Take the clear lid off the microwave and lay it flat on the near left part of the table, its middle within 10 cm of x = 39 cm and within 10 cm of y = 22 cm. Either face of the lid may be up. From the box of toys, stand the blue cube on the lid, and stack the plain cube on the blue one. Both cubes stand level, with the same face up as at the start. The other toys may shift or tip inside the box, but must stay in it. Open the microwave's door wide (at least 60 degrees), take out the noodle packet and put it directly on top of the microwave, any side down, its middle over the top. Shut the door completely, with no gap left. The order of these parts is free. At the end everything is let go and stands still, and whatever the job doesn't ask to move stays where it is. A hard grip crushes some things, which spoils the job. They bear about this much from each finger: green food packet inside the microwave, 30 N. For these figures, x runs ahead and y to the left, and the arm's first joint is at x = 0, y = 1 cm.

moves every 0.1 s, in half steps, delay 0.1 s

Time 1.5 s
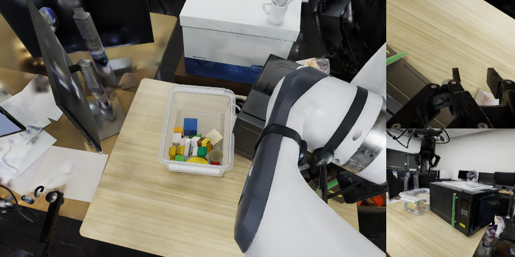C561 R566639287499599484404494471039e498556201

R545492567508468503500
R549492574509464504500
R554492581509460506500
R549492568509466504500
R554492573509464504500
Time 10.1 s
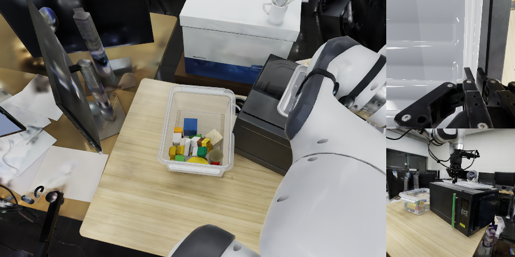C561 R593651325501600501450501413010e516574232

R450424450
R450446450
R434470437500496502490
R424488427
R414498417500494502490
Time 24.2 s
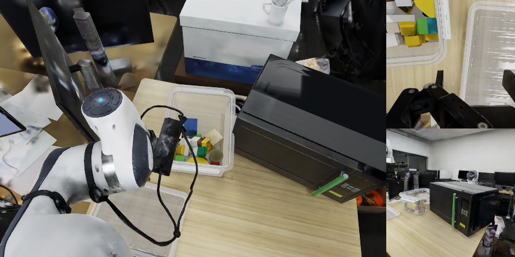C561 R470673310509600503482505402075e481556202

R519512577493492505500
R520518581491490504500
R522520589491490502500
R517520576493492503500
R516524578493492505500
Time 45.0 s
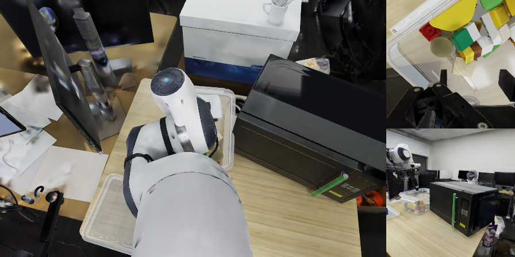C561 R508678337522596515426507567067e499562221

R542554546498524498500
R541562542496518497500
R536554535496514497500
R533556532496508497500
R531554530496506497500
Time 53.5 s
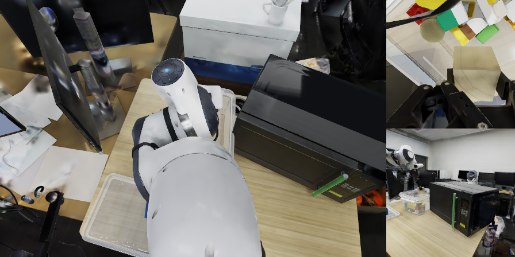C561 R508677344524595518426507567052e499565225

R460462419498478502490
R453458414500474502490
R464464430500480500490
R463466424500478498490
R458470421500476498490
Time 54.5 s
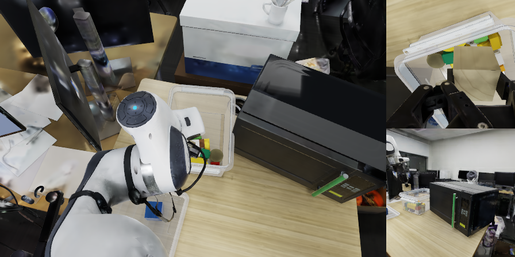C561 R493668320519596522412507546052e481555199

R460488432502478498490e466498417
R460488430502478498490e471502413
R456488427502476500490
R447492421502472500490
R459490436502478500490
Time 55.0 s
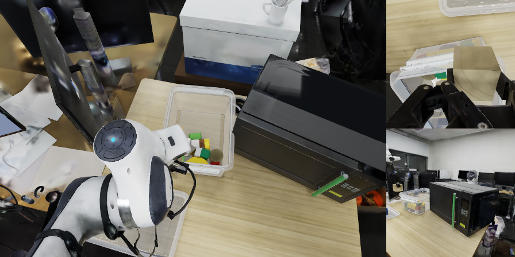C561 R484668307516596524406507534052e475555186

R459498434504478501490
R458506431504476501490
R453516424502474500490
R462512440502478500490
R471528450502482500490
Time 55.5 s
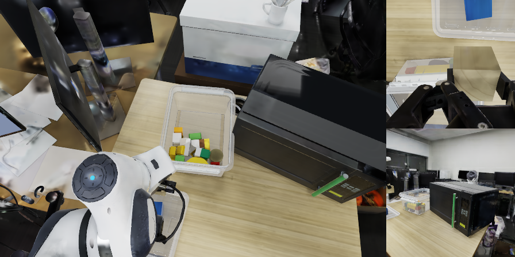C561 R475671295513596525403507522052e474556174

R475544457504484501490
R473564457502484500490
R477552467502488500490
R482556478500490502490
R485554491500494502490
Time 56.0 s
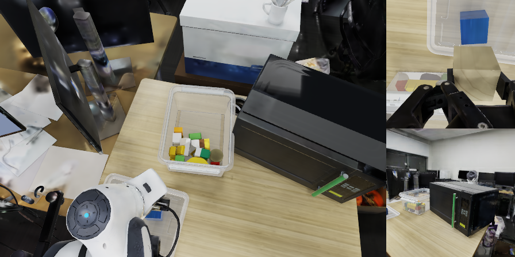C561 R472680286512595528401508514052e474557171

R486556497
R488556500
R491548502
R495534505
R495526507
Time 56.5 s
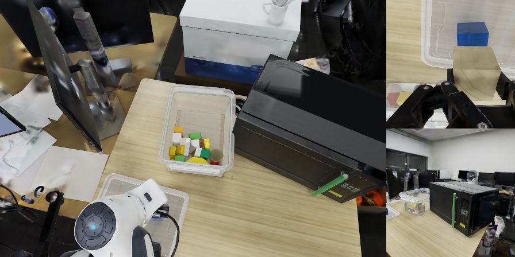C561 R470689284510596528401507512052e474556177

R497522508
R497522508
R497522506
R497522506
R495522505
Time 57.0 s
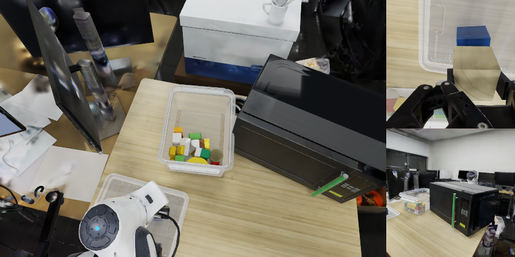C561 R470693284510596527401507512052e473555183

R495516507
R495510507
R497504508
R497500508
R496498509
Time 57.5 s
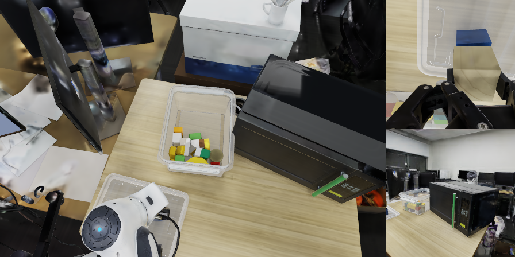C561 R470696284510596527401507512052e473555186

R496498509
R497498508
R497498508
R497498506
R497500504
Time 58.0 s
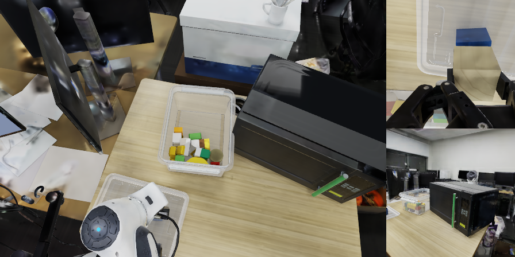C561 R470696284510596528401507512052e473555186

hold
hold
hold
hold
hold
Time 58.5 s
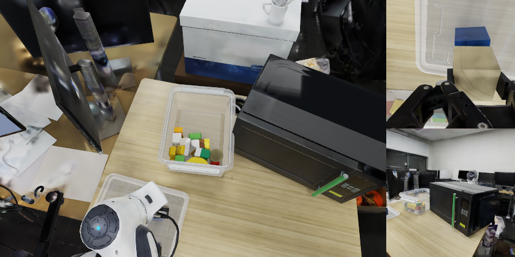C561 R470696285510596528401507512052e473555187

hold
R500508500
R500516500
R500522502
R500526502
R500520502
R498512502
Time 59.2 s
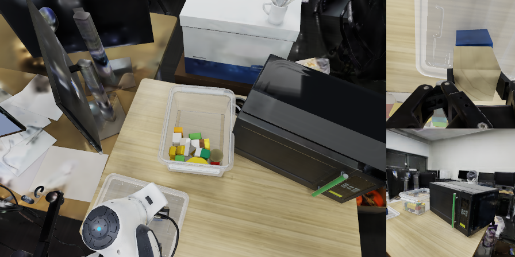C561 R470699285511596527401508512052e472556190

R497506504502500500523
R498502502502500500523
R498502500502500500523
R498502498500500500516
R498502498500500500507
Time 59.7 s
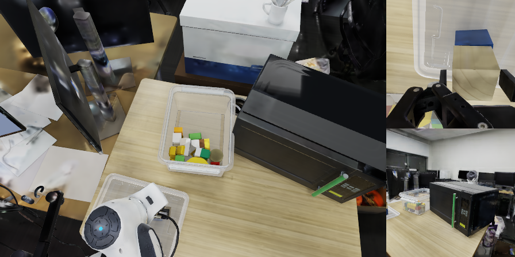C561 R470700285511595528401507512071e472556192

hold
hold
hold
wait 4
R502476498
R502452498
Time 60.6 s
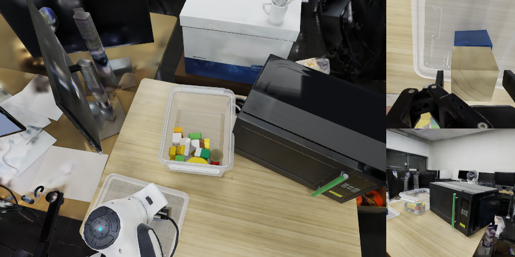C561 R469700285510595528401507512075e472556191

R506422499
R513400496
R537386499498500498500
R559380499
R588384498498502502500
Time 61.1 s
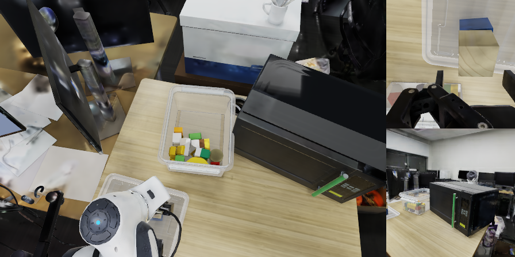C561 R473688287511595528401507514075e474556179

R604388497495504503500
R611394496495504507500
R611398496493504507500
R602414498492504509500
R590428498493502507500
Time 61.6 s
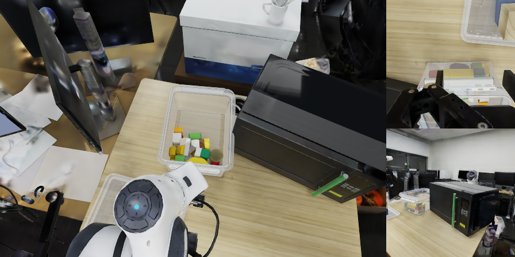C561 R495669288513595527402507520075e475558165

R582440499493502507500
R555458498493498505500
R557464498493500505467
R563466499493500507467
R577464500491500506470
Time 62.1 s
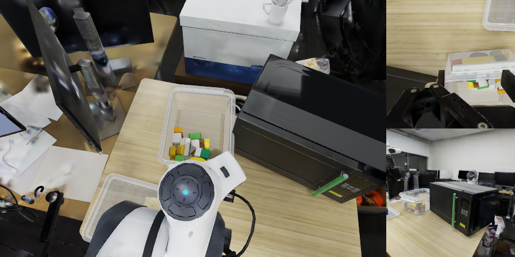C561 R510659289512596526403506524067e475558164

R563472501491500506481
R566476504491500506491
R570482507491500506500
R580482507491502506500
R566486506491500506500
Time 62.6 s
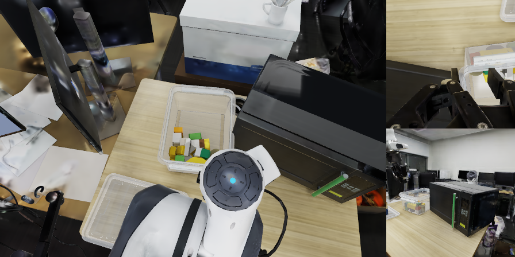C561 R524654290512596524404505529041e477557167

R570488507490500508500
R574488507490500508500
R584486507490502508500
R568490506491500506500
R570490509491500506500
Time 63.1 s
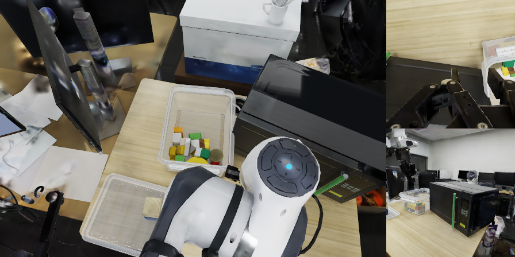C561 R539651291512597522406504533041e480555173

R574490509491502506500
R584488509490502508500
R568492506492500509500
R572492507492500509500
R575492510492502509500
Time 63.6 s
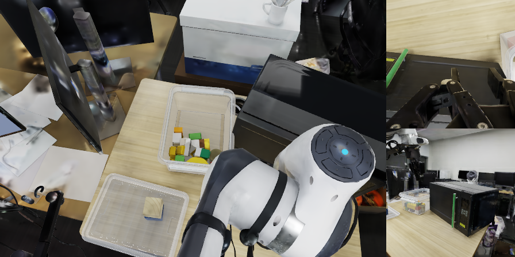C561 R553649292512597520408503538041e485554181

R583488511490502508500
R565492510492500509500
R569492513492500509500
R573492513492502509500
R583490513492504511500
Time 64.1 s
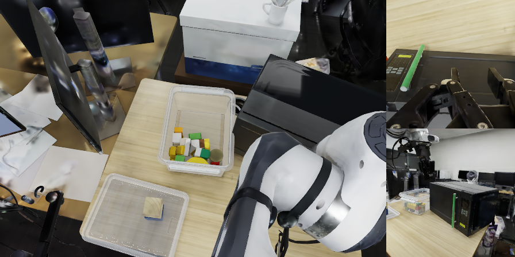C561 R568647293512598517410503543041e490554188

R567492512494500511500
R568498515494500511500
R572502517496500511500
R580504519496500511500
R562504517496500511500
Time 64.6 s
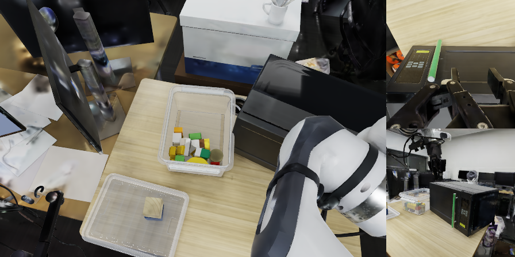C561 R583645293512598514412504547041e497555197

R560514519496498511500
R551520522498496510500
R547524521498496510500
R541524518498494510500
R536520517498494510500
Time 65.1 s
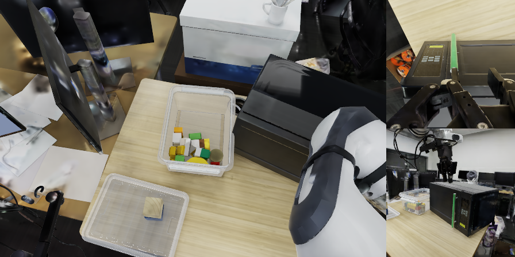C561 R595648295511599512413504549041e504558205

R521512516501494508500
R514510515501494508500
R508510514501494508500
R508510512501494508500
R508512512501494508500
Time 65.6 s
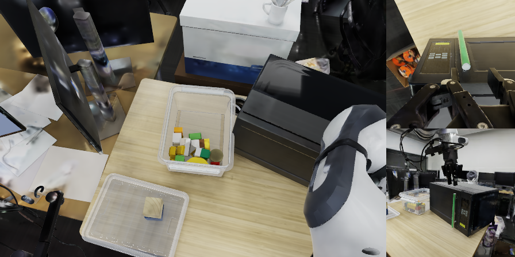C561 R601651296511599512413504550041e507559209

R510512510501494508500
R510512512501494508500
R506510511501494508500
R500506512501494508500
R494504511501492508500
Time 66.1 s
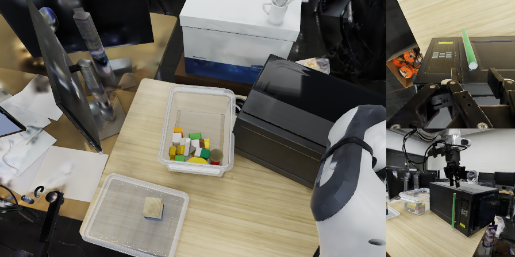C561 R604652296511599511413504550041e509561211

R492502511501492508500
R490500508502494509500
R490500508502494509500
R493500507501494506500
R495502505
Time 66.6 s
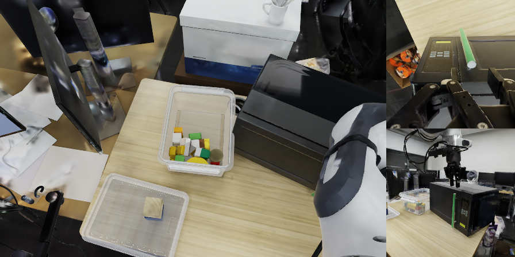C561 R604652297508599512412501548041e510561211

R495502503
R497502504
hold
hold
hold
